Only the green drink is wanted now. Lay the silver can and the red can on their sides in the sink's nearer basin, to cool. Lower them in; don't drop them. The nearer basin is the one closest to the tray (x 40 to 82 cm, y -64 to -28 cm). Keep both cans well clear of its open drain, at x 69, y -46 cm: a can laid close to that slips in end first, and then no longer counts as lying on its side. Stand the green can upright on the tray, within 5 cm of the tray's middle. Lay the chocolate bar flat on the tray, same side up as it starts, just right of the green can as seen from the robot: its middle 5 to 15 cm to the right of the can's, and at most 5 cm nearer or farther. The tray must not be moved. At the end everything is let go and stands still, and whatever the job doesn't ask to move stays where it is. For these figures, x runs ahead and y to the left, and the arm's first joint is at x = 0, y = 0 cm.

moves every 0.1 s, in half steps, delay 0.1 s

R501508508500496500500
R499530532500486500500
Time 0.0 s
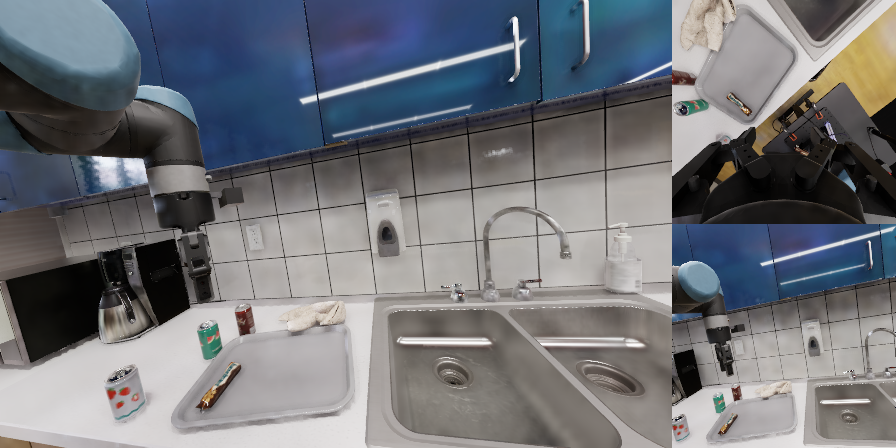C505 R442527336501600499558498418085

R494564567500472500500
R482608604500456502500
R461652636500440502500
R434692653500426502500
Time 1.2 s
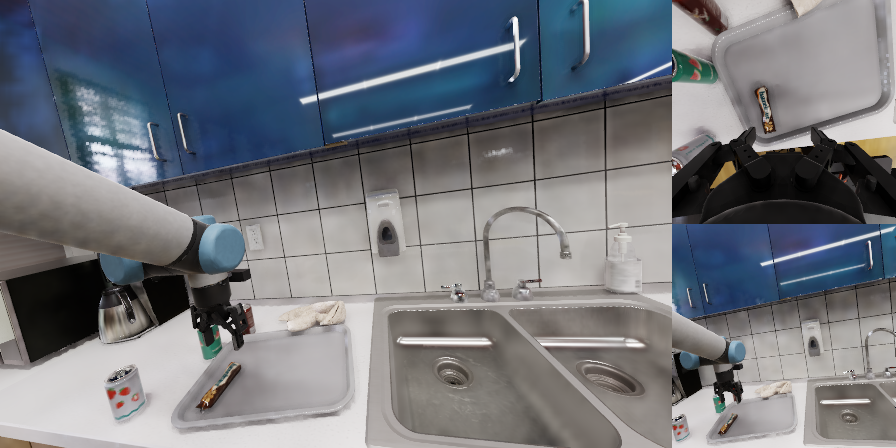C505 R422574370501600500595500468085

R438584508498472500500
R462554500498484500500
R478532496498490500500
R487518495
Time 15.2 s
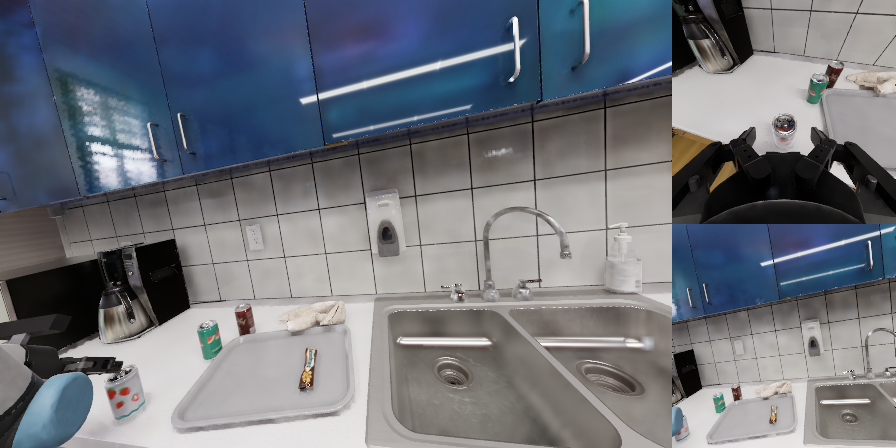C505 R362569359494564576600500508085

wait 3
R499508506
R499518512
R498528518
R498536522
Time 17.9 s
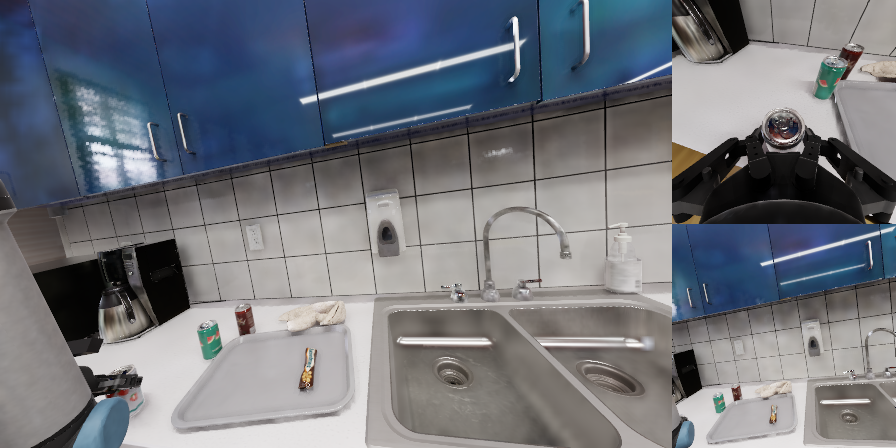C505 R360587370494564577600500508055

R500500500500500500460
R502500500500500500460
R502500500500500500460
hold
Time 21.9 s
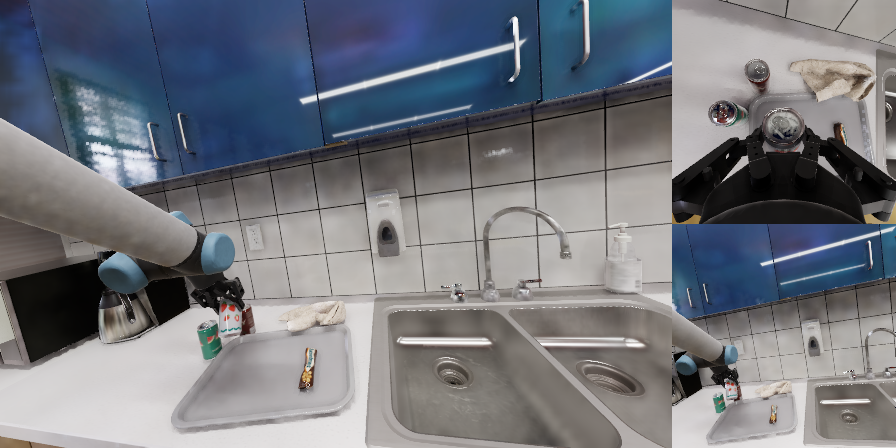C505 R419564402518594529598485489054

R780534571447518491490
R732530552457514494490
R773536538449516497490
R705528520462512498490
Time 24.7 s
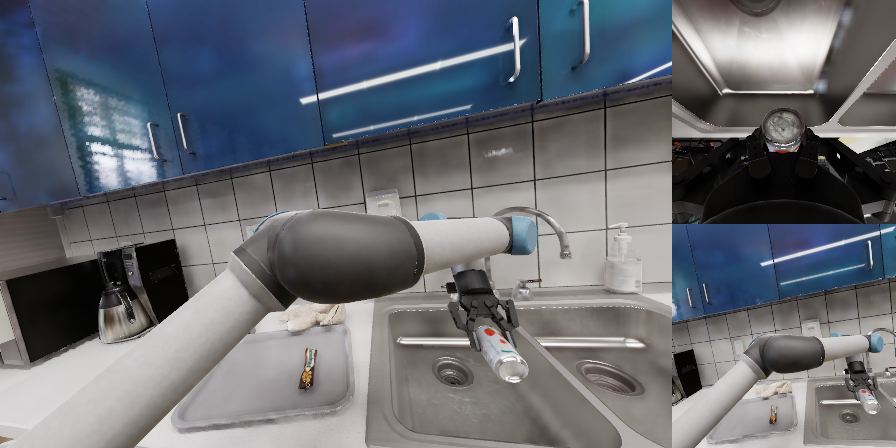C505 R574587359487576436598499479054

R498506496
R498504498
hold
hold
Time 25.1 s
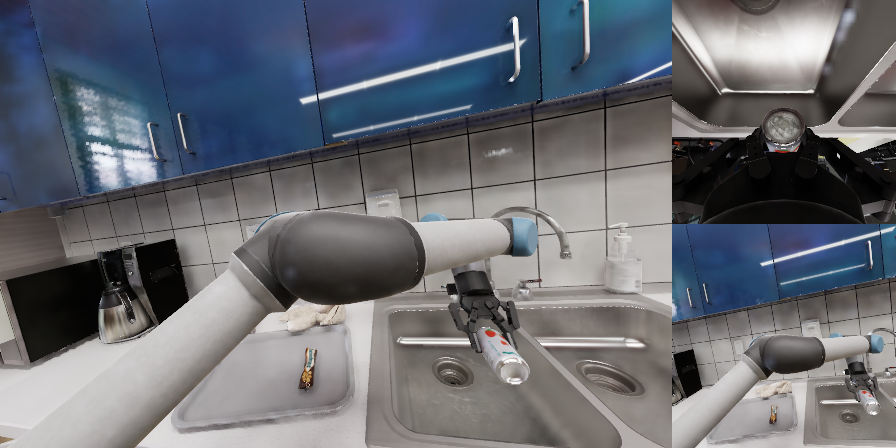C505 R574588358487575436598500480054

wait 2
R502548502
R507654505
R502756502
R502734502
R496726498
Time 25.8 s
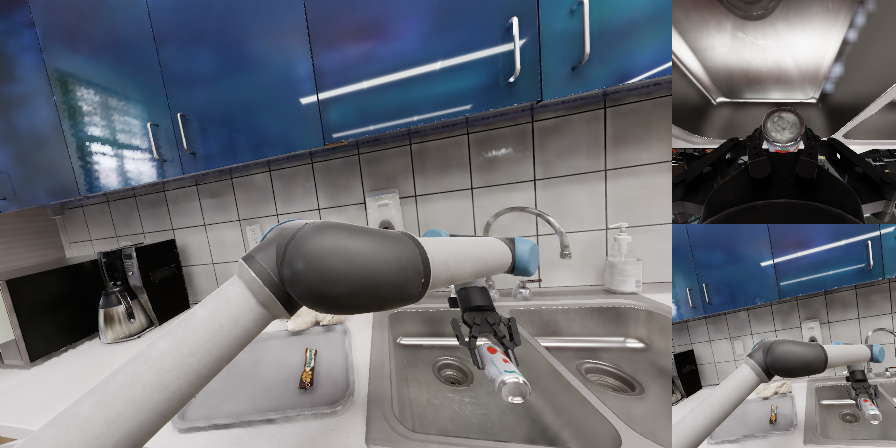C505 R575602359487575435598500480054

R494654497
R494598497
R496554498
R498526500
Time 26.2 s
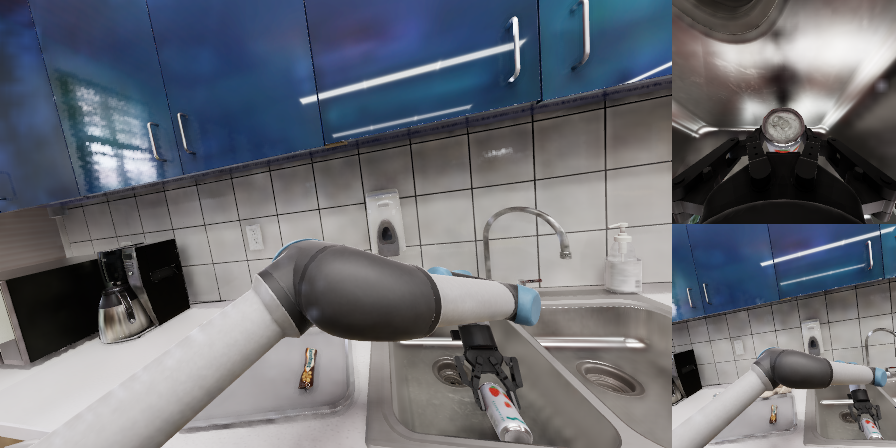C505 R574623358487575435598500480054

R500512500
R500506500
hold
hold
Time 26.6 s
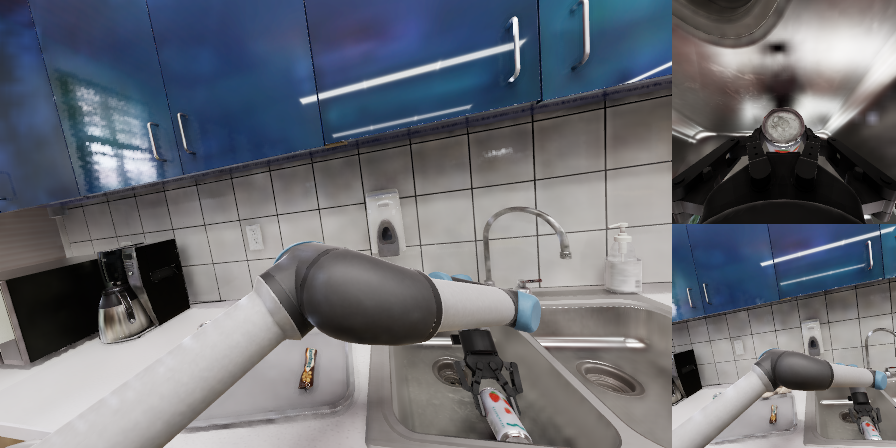C505 R574626358487575435598500480054

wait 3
R500506502
R500514502
R502524502500502500490
R502530502
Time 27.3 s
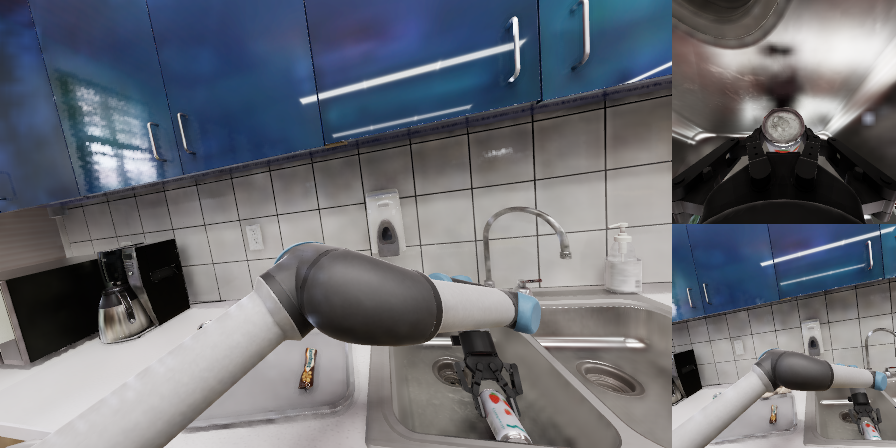C505 R574627358486575435598500480054

R502524502500502500522
R502516502500502500522
R502508502500502500522
R502506502500500500522
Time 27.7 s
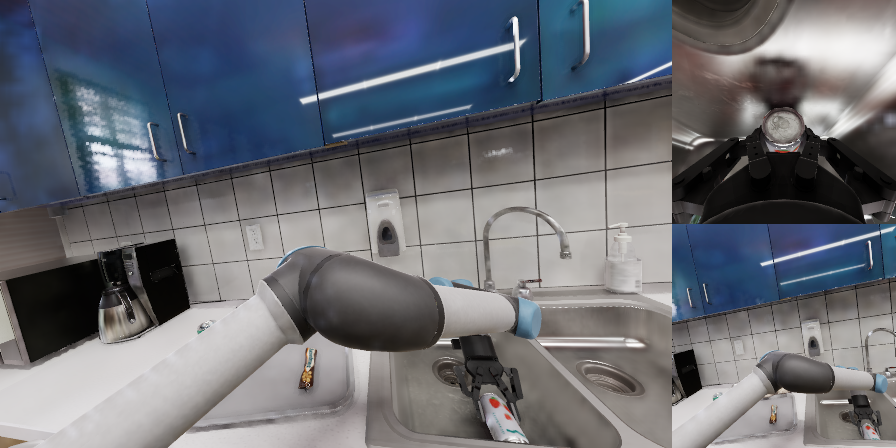C505 R574630358486575435598500479057

R502504500500500500517
hold
hold
hold
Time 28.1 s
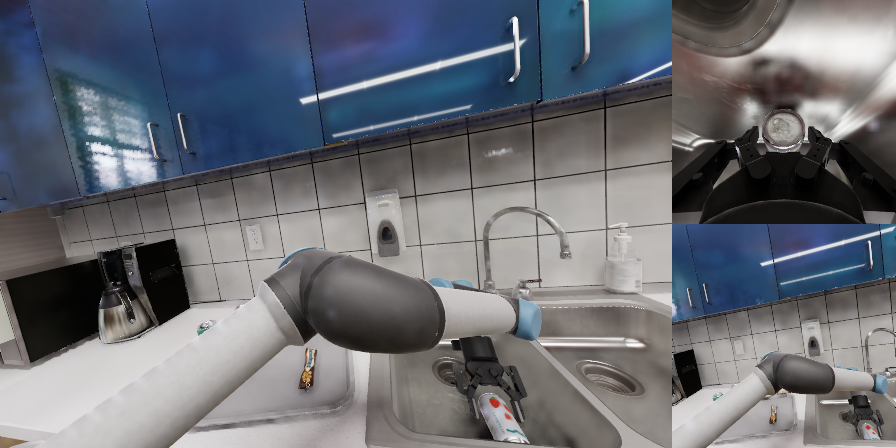C505 R574630358486575435598500479076

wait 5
R498472502
R496444502
R477406508516496498500
R459372514532490497500
R436352520548486495500
R418342526558482494500
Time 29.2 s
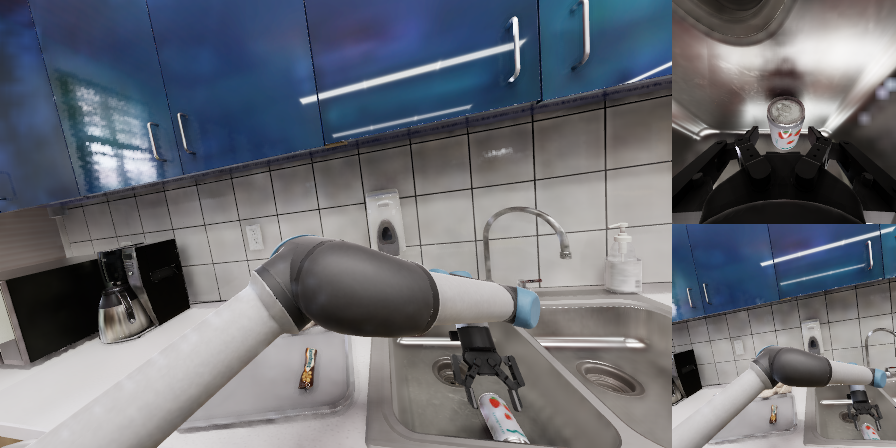C505 R573624359486577437598501480076

R432376521546486496506
R422378524550486495506
R414378524552484495506
R400370528542488496507
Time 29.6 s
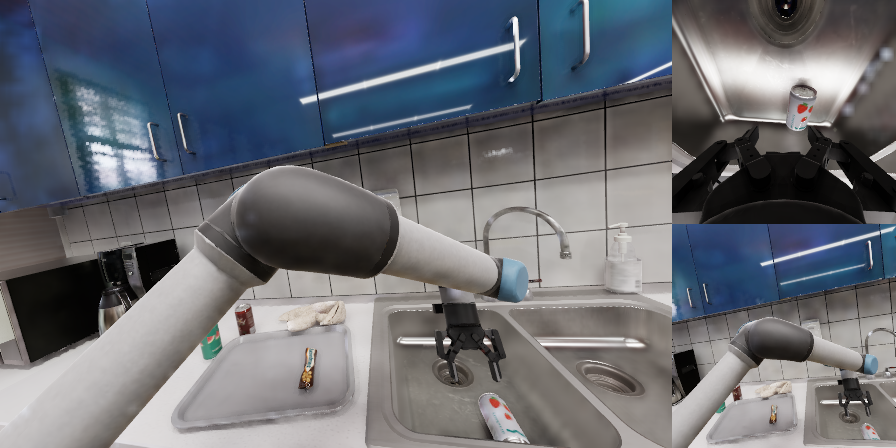C505 R565607362491588454599502486076

R388360529534490497500
R412390523522494498500
R406388525512496499500
R402386526506498499500
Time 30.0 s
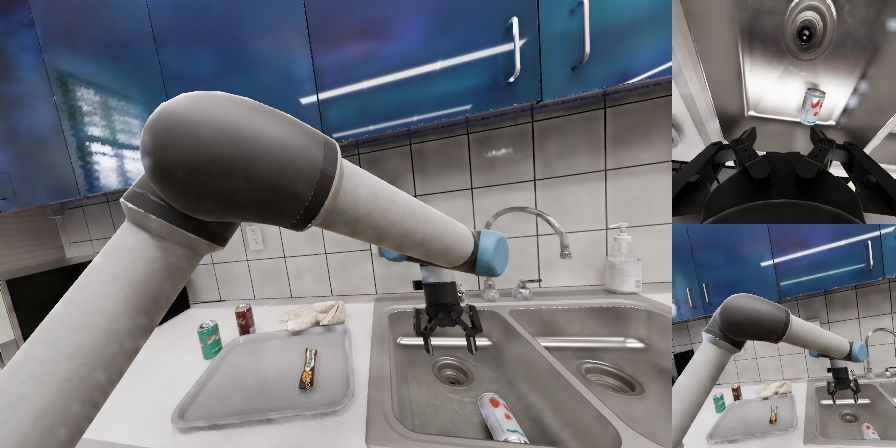C505 R553591365495595470600503492083

R420408520
R439432514
R461458508
R476478504
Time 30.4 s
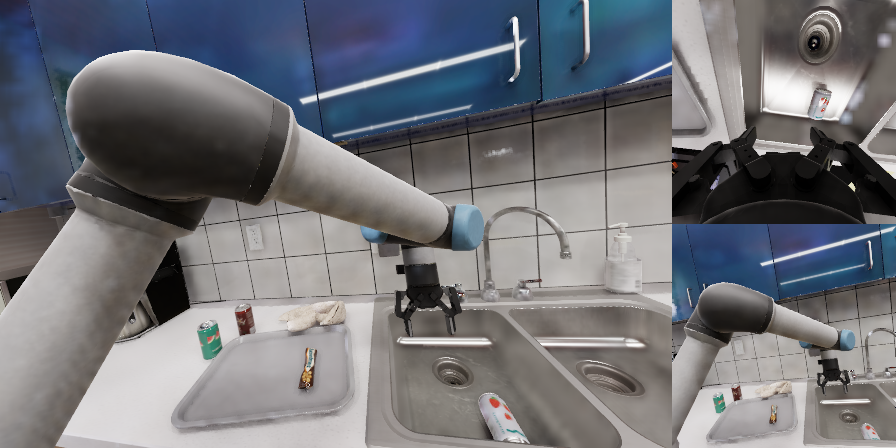C505 R544580368495596472600503493083

R486488503
R492494501
R496498500
hold
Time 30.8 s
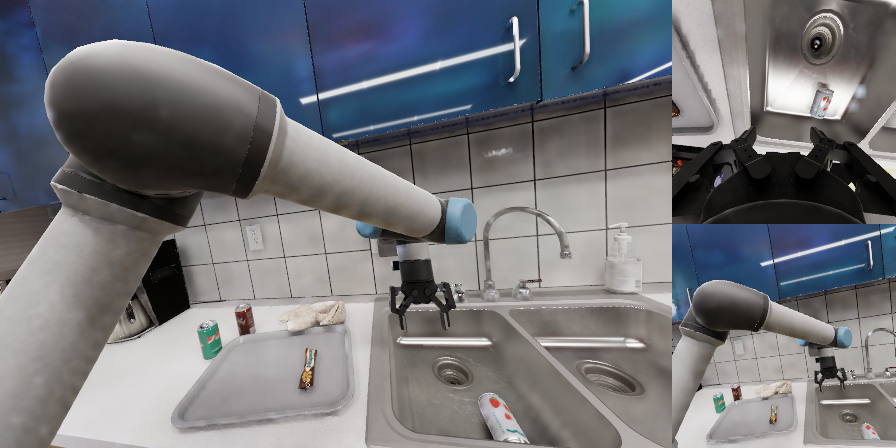C505 R542578368495596472600503492083

hold
hold
R504502500
R504502500
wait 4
R489502513
R452498547504498496500
R395496595505498493500
R321492648511496489500
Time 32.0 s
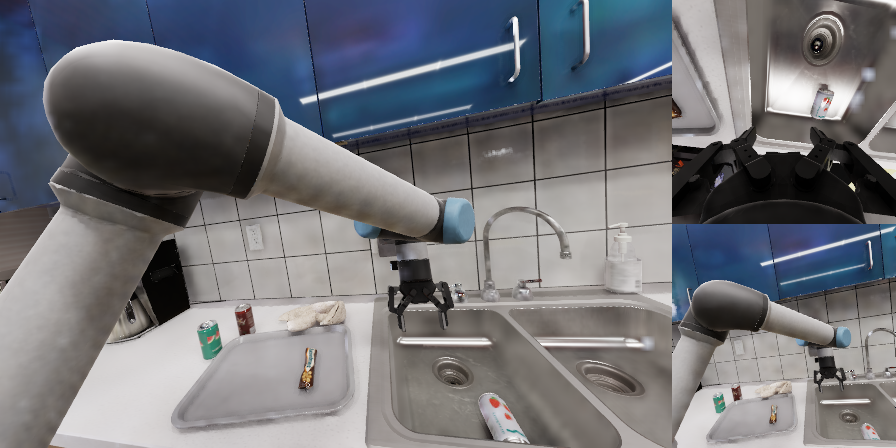C505 R541578369495596472600503492083

R338490630509496491500
R276486658513496491500
R322486618511496493500
R254484640515496492500
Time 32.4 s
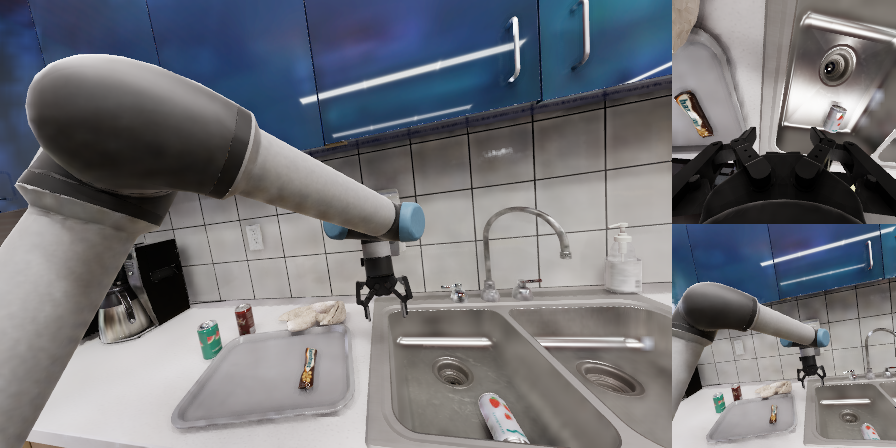C505 R520578386500597476600499494083

R303486603512496495500
R224482621516494494500
R280484590514496495500
R202480597518494496500
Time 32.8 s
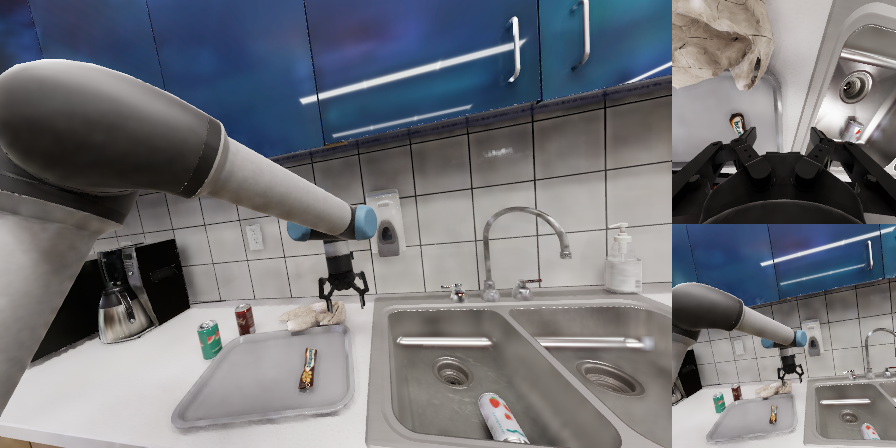C505 R498577400502598480600497496083

R266484569514496497500
R191480568516494498500
R259484545512496501500
R194482536516496502500
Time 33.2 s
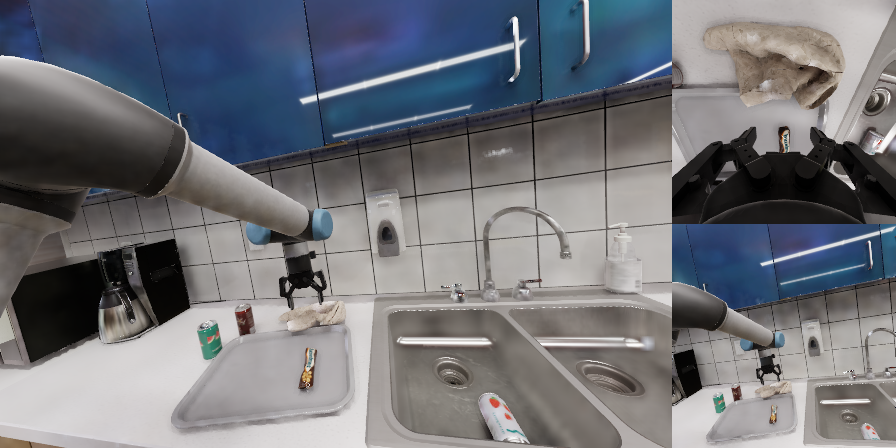C505 R467575411505599486600495498083

R265484519512496503500
R213482504515496505500
R281486497510496503500
R245484480513496505500
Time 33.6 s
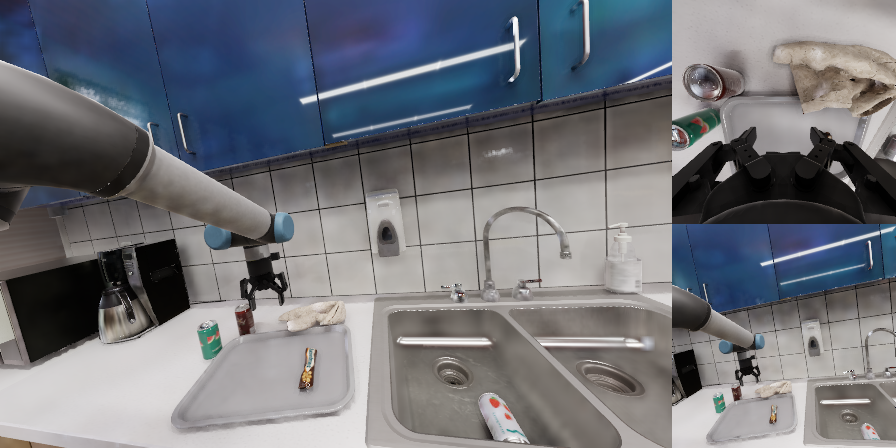C505 R431574415504600493600496499083

R235482465513496507500
R288484468511496505500
R301486461509496505500
R348488464507496505500
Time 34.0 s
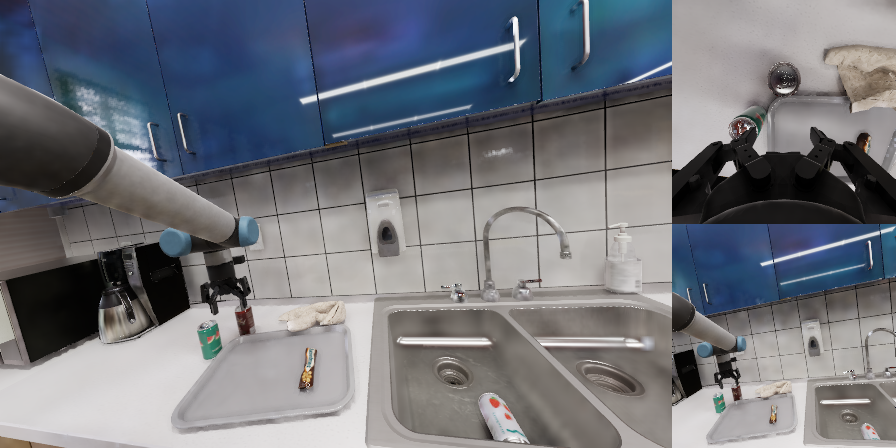C505 R402572413502600498600498501083

R393490472
R432492478
R462494486
R481494490
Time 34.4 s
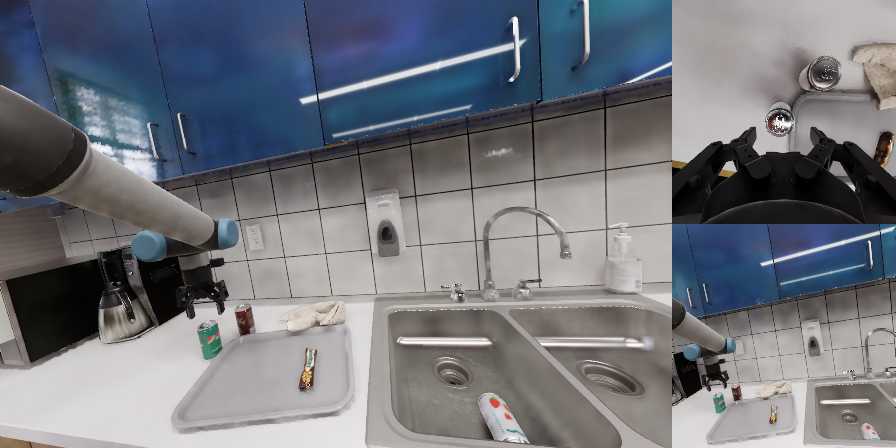C505 R388571410500600500600500502083

R489496493
R493496495
R496496496
R498496496
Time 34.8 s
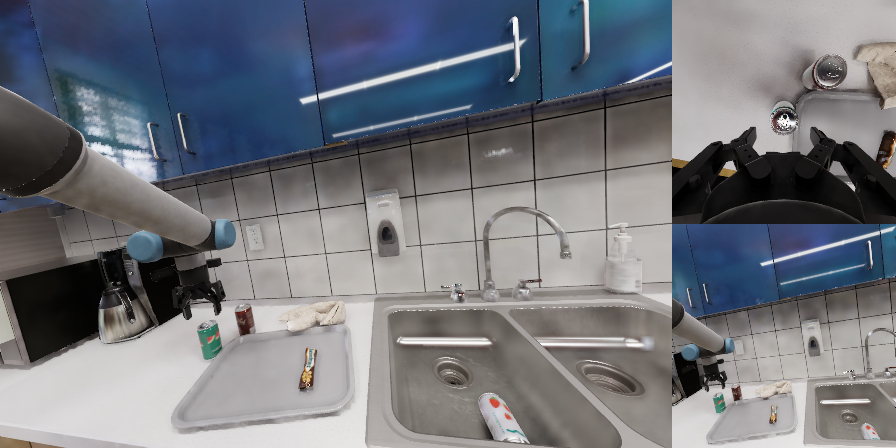C505 R387571410500600500600500503083

R500498498
hold
hold
hold
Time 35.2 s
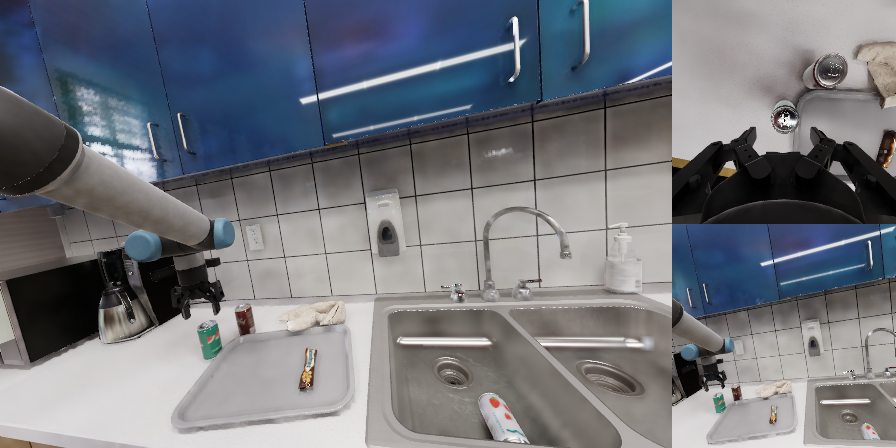C505 R386571409500600500600500503083

hold
R500512502
R500524504
R500536504
R501546506
R501550506
R501554506
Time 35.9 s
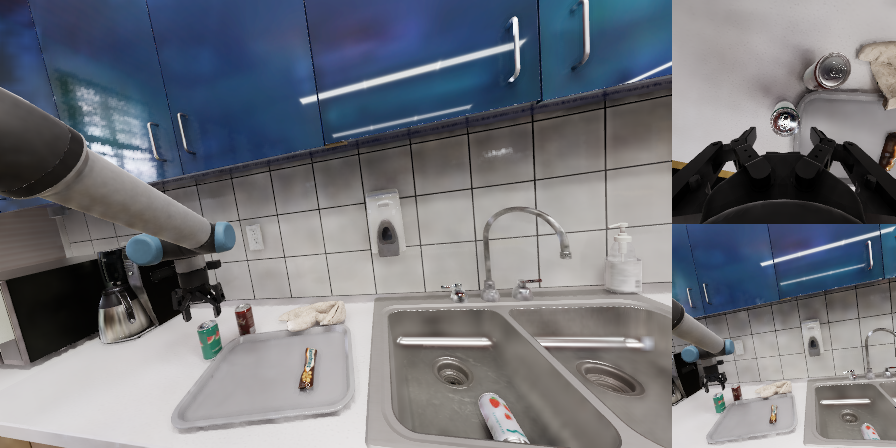C505 R386573410500600501600500503083

R501554506
R501556506
R501556506
R501556506
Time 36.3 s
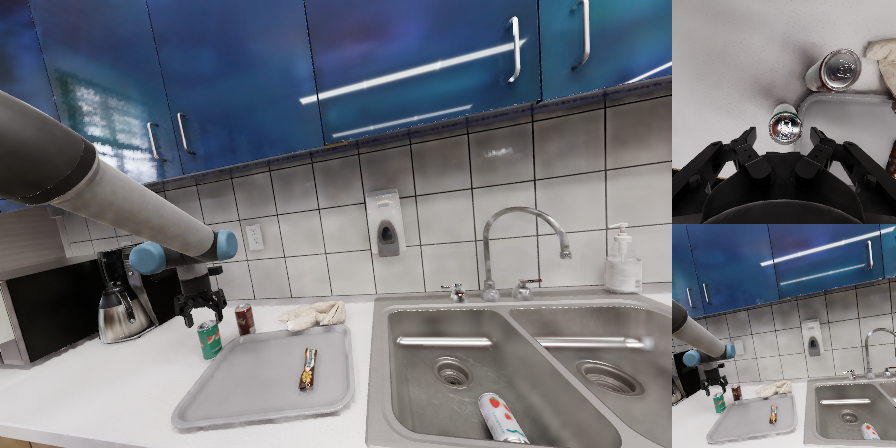C505 R386578410500600501600500503083

R500544504498500498460
R500532502498500498460
R502522502498500498460
R500514500
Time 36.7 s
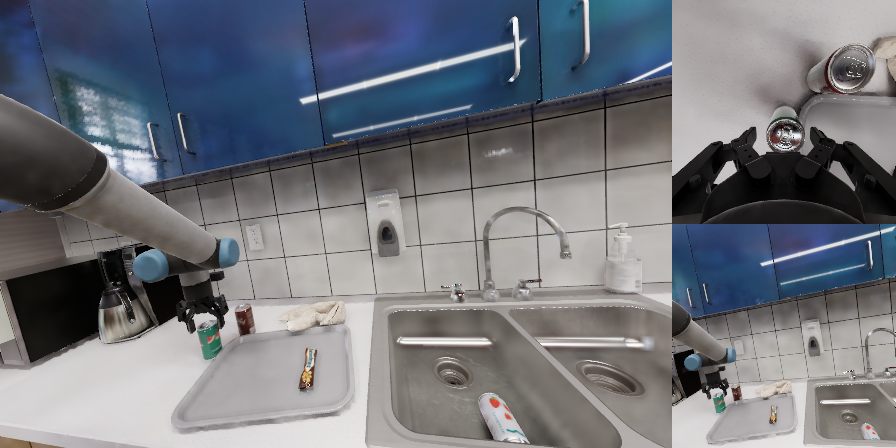C505 R386584411500600500600500502076

R500512500498500500460
R500508500498500500460
R500508500498500500460
R500508500498500500460
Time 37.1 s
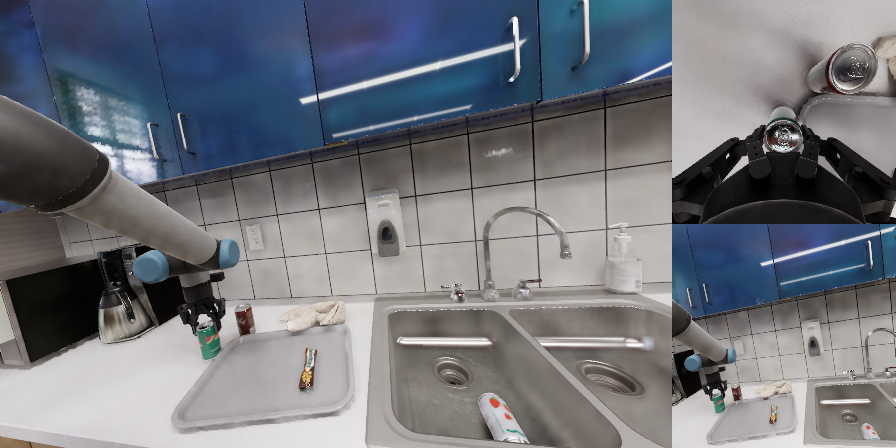C505 R386584411500600500600500503054

R500508500
R500508498
R500508498
R500508498
R500492498
R502474498
R519446490498518500490
R539418484500534500490
R560402478500532500490
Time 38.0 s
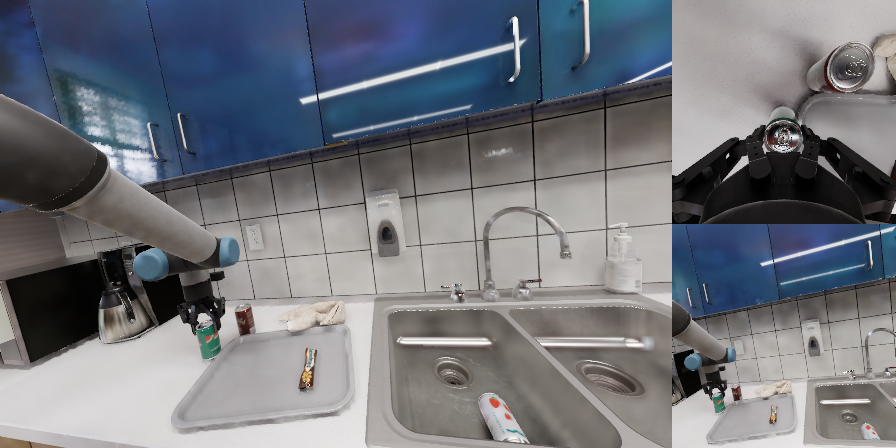C505 R387582411500600499600500501054

R576392473502526500490
R564414478502516500490
R547438483502508500490
R527462489
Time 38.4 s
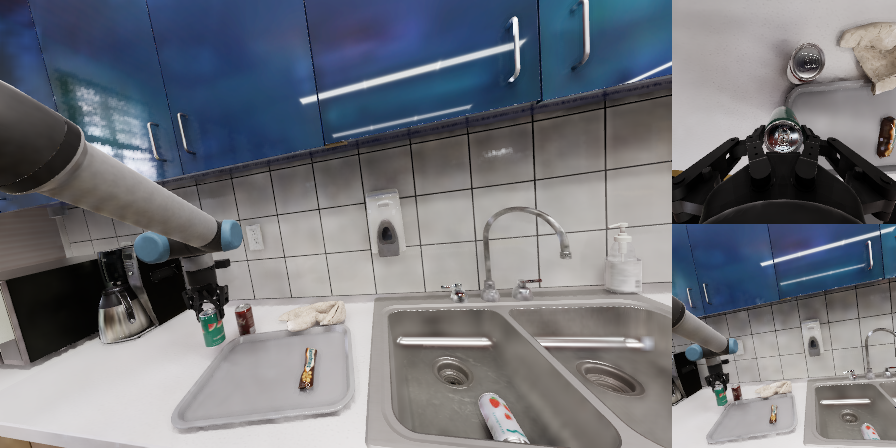C505 R394571408500600499599500489054

R516478494
R508488497
R504492500
R502494500
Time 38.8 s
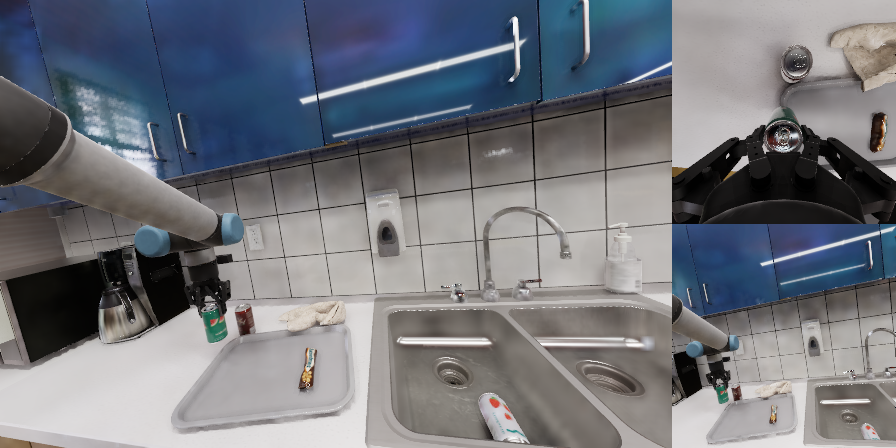C505 R397568407500600500599500488054

hold
hold
hold
hold
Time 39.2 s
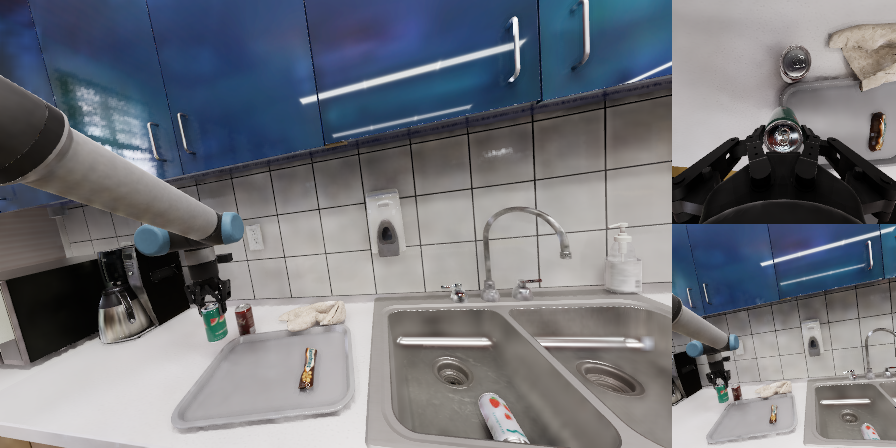C505 R397568407500600500599499488054

hold
R532508495500502500490
R610526475500506500490
R703548442500510500490
R687544444500510500490
R734558409500512502490
R738562387500514502490
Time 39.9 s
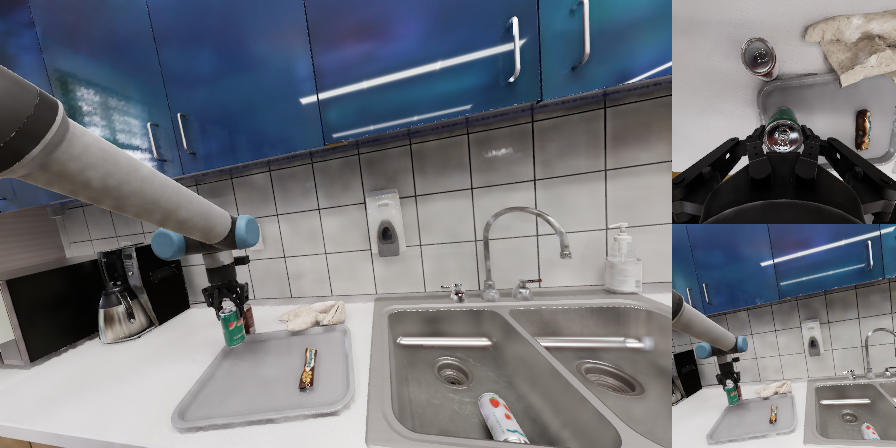C505 R412571403501600500599499485054

R688552404500510502490
R654544411500510500490
R597530438500506500490
R556518460
